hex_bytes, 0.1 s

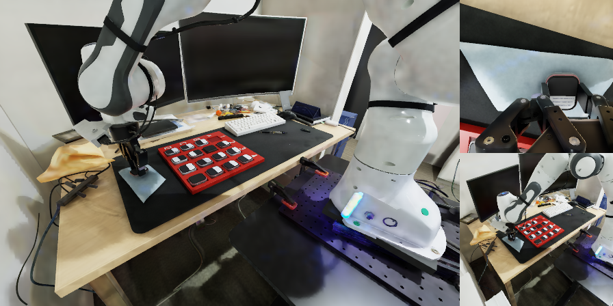R -294 346 466, 0 100 -2, -79 1 62, 41. Camera 368, 0 52 86, 100 -1 0

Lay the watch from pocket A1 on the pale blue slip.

800800800800800800AF4
